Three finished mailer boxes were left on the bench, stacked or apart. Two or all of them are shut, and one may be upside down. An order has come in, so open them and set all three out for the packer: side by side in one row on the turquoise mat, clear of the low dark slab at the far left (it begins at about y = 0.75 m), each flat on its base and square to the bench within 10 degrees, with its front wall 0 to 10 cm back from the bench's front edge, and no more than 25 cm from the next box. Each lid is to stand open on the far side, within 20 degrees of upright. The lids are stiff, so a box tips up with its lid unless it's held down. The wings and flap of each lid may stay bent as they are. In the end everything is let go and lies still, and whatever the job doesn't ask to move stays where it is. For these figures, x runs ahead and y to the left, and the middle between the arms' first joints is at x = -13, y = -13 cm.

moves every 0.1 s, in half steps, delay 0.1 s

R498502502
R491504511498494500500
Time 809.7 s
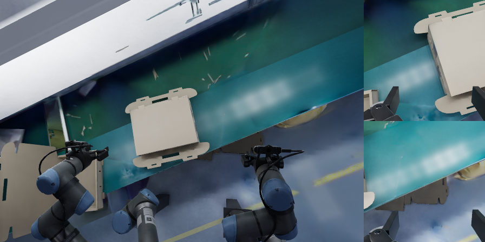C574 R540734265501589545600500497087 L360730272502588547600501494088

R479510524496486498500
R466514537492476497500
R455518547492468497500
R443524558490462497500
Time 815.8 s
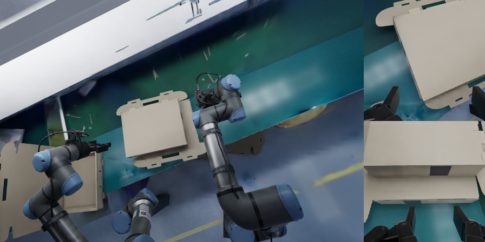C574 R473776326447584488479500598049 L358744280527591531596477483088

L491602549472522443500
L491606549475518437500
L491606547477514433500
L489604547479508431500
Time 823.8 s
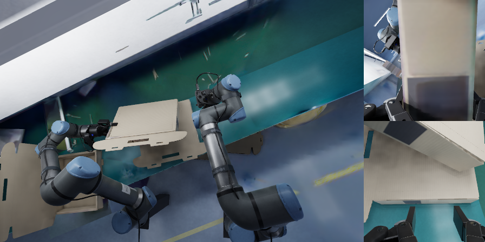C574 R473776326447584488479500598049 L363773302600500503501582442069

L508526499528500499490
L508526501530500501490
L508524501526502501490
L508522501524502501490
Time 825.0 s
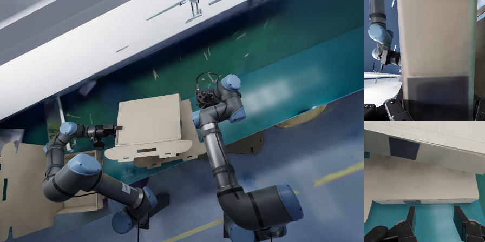C574 R473776326447584488479500598049 L366783302600500502500598481069

L504510500510500499490
L504508498508500499490
L502508500506500501490
L500506500508500501490
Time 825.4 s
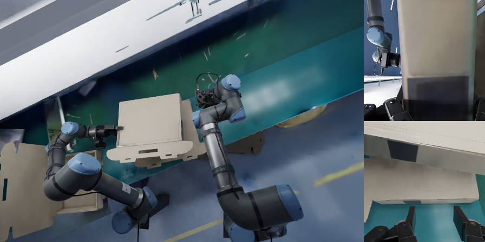C574 R473776326447584488479500598049 L367785302600500502501599487069

L502508500508500501490
L502506498508500499490
L502508500506500499490
L502506500506500499490
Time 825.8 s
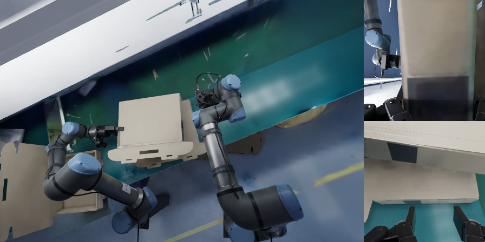C574 R473776326447584488479500598049 L367786302600500502500600492069

L502506500506500501490
L502506500506500501490
L504506500506502501490
L504506500506502499490
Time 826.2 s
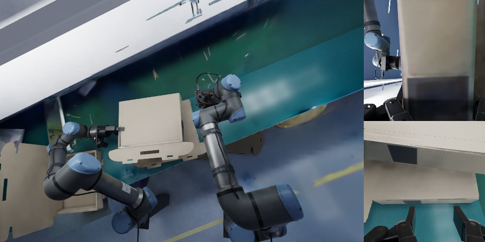C574 R473776326447584488479500598049 L367787302600500501500600496069

L502506500506500499490
L500506498506500499490
L502504498
hold
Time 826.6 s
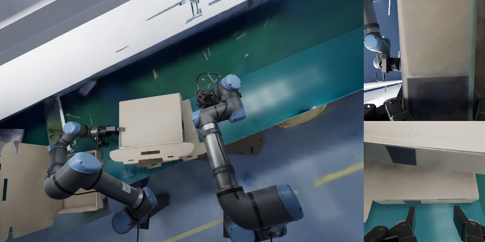C574 R473776326447584488479500598049 L368787302600500501500600499069

hold
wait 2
L498536502500510500490
L494604503500530500490
L492634501502540500490
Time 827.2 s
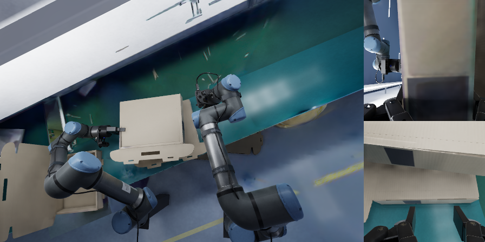C574 R473776326447584488479500598049 L368791302600500497500600500069

L496592500500526500490
L500528498500508500490
hold
hold
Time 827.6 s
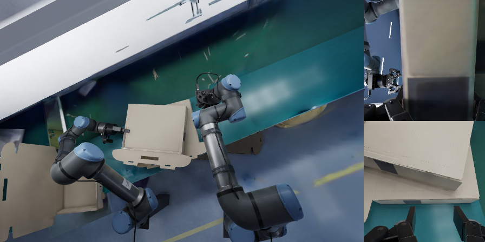C574 R473776326447584488479500598049 L367805302599499483501600500069

hold
hold
L498498502500500500520
L498498502500500500520
L498498502500500500520
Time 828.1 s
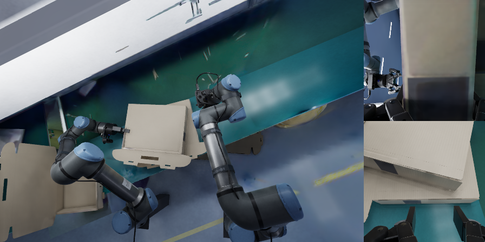C574 R473776326447584488479500598049 L367805303599499483501600500073

L500500500500500500515
hold
hold
hold
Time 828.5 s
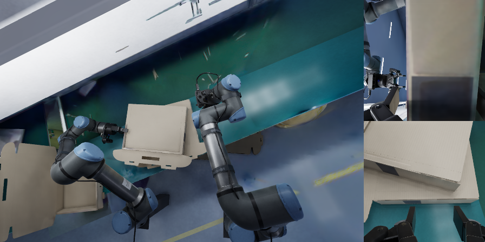C574 R473776326447584488479500598049 L367805303599499483501600500088

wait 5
L488500503
L475500503
L467500506
L467500504
L477500504
L475500503
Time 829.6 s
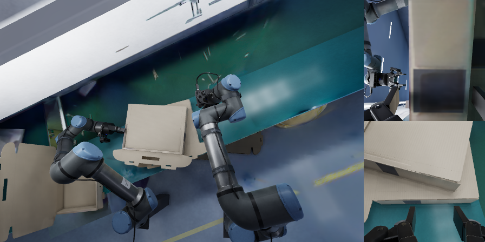C574 R473776326447584488479500598049 L362805304599500483500600500088

L473500505
L465500506
L467498504
L467498504
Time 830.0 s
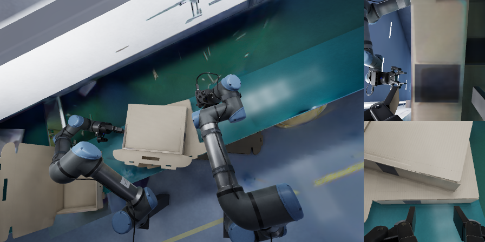C574 R473776326447584488479500598049 L357805305599499483500600500088

L469498505
L469498505
L474494503
L475494503
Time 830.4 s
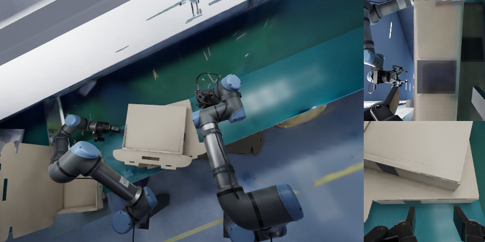C574 R473776326447584488479500598049 L351805305599499483500600500088

L479494504
L479494504
L482494502
L484496502
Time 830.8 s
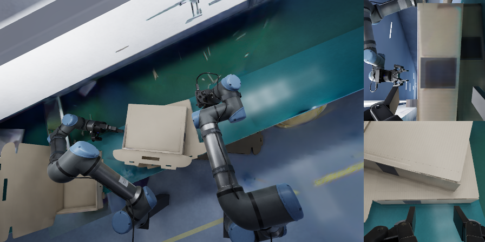C574 R473776326447584488479500598049 L348804306599499483500600500088

L490498501
L492496501500500500460
L492494501500500500460
L488494501500500500460
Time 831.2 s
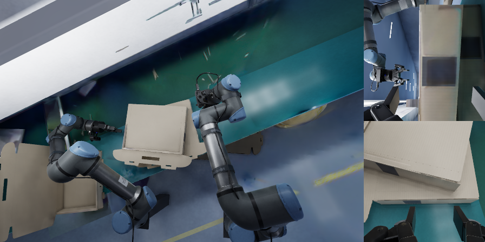C574 R473776326447584488479500598049 L346803306599500483500600500081

L490494501500500500460
L490496501500500500460
L492496501500500500460
L492496501500500500461
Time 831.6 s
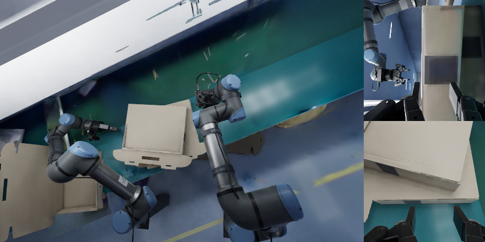C574 R473776326447584488479500598049 L344802307599500483500600500032

L494496499500500500476
L494496501500500500491
L494498499
L494498501
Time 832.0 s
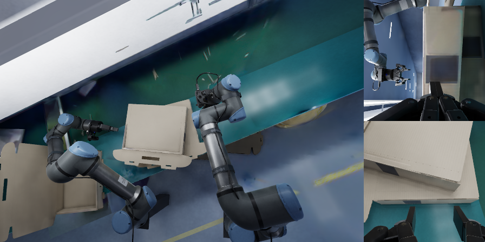C574 R473776326447584488479500598049 L343802307599500483500600500000

L494498499
L492494501
L488490501
L490492501
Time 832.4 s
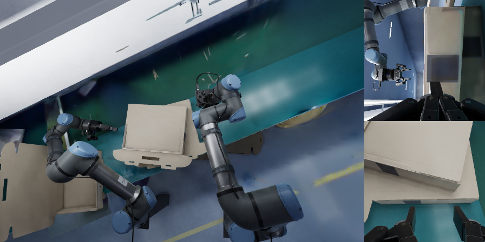C574 R473776326447584488479500598049 L342801307599500483500600500000

L494496499
L500500500
hold
L500500496496502504500
L504500482485504510500
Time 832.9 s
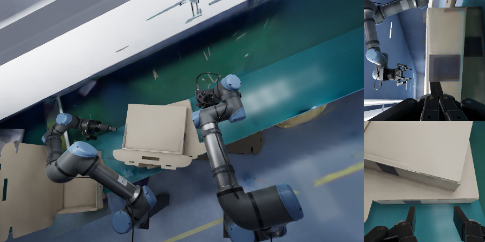C574 R473776326447584488479500598049 L341800307599500483500600500000

L505502468472508521500
L509500459465508528500
L506500462465508530500
L505500472475504523500
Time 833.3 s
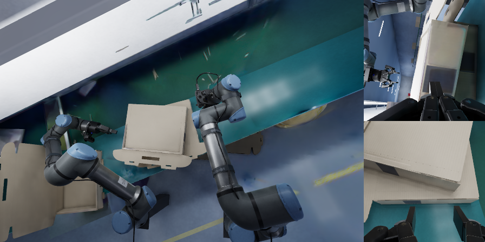C574 R473776326447584488479500598049 L342801302597509478487598483000

L501500488487502511500
L500498496
hold
hold
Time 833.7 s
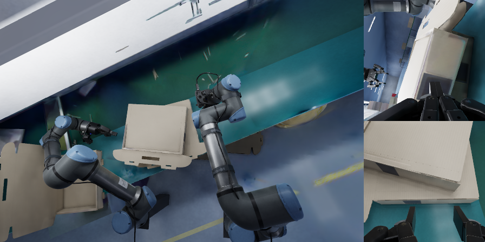C574 R473776326447584488479500598049 L342801299596514476480595475001

hold
L498498498500498502500
L493494491496494504500
L486488478489488507500
L479480468483482510500
L475474455476476514500
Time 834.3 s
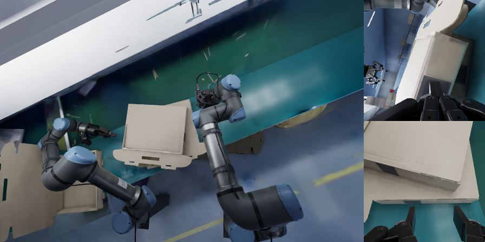C574 R473776326447584488479500598049 L341800297597515480479593470000

L472470447472470515500
L473470437466464514500
L478472429462458514500
L482474424459454512500
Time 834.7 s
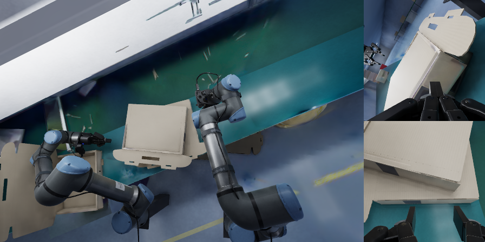C574 R473776326447584488479500598049 L336795287598521495479584450001

L491478421457450511500
L499484419455446507500
L509492420453444505500
L514500425452442501500
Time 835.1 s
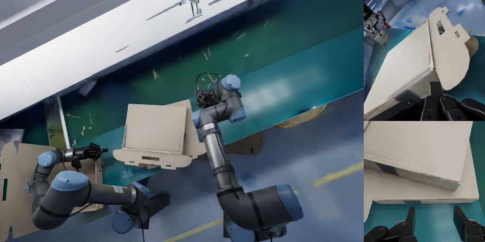C574 R473776326447584488479500598049 L335791272594529519495565424000

L522508432452440499500
L529516441454438495500
L534524449456440493500
L535532460459442489500
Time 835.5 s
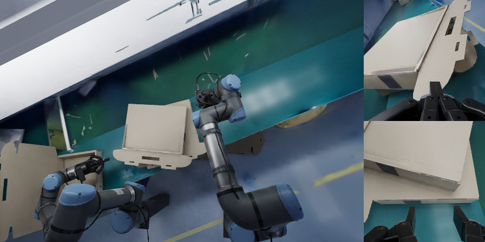C574 R473776326447584488479500598049 L339793260583537542527540412001

L534536467461444488500
L533540475467444486500
L530542483471450487500
L527542489475454487500
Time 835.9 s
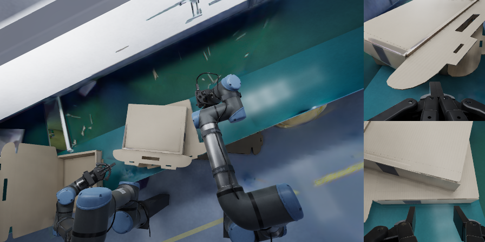C574 R473776326447584488479500598049 L345800254568543560559517421000

L521540494479462488500
L516534498483468490500
L510526499489476491500
L508516501492486495500
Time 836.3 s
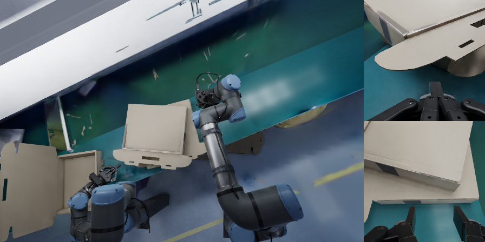C574 R473776326447584488479500598049 L349807253556547568577502436001

L502508500498494498500
hold
hold
hold
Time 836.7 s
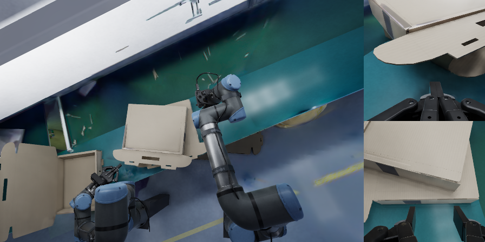C574 R473776326447584488479500598049 L349808253554547570579500439001

hold
R491504505496502502500
R463510522485510504500
R427522546471520509500
R394536565458530514500
R378550569448534514500
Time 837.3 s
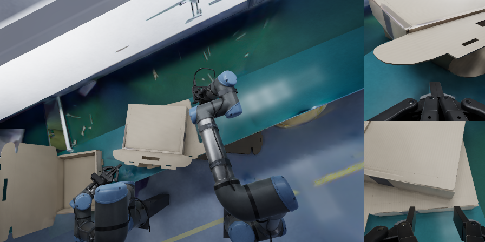C574 R463779333441579482489514598049 L349808253554547570579500439001

R374556567444534512500
R383558558447530510500
R404552546455524507500
R439538528469516505500
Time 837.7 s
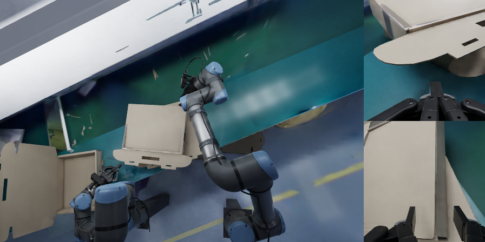C574 R442789344431567471505544589049 L349808253554547570579500439001

R473518511484508502500
R494506501
hold
hold
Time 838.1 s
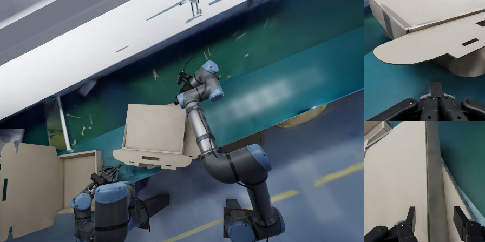C574 R438790345430564469508550586049 L349808253554547570579500439001

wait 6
R500506500
R500512500
R500518500
R500518500
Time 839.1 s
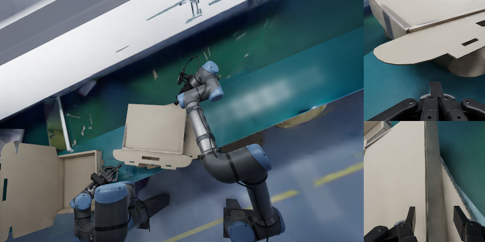C574 R438792345430564469508551586049 L349808253554547570579500439001

R500516498
R500514498
R500514498
R500512500
